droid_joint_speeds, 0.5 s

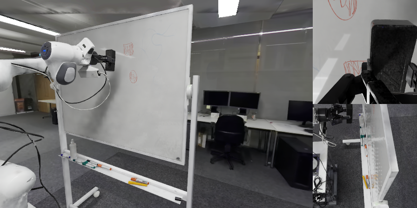R joints 8 -44 -13 -126 15 174 -24, 484 -99 827, 100 0 2, 0 100 -1, 45. Camera -181 -741 711, 89 44 -16, 44 -90 1

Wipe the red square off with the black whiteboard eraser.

[0.20, 0.40, -0.16, 0.53, 0.04, -0.06, -0.01, 0.95]
